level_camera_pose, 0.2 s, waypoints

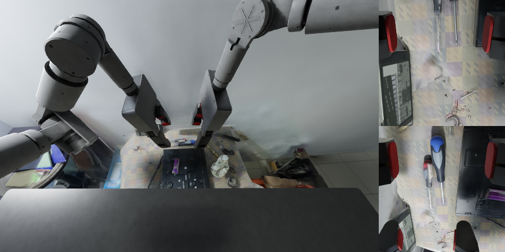R 43 509 344, -16 98 8, 7 9 -99, 106. L -109 530 360, 23 97 10, 2 10 -99, 106. Base. Head 0 52. Camera 638, 1 79 61, 100 -1 0
R511627336484598508507509401106 L473633340523597510502510401106 B500500500 E500500

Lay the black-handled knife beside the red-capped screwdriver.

L463628338526596508503508400106 B500500499
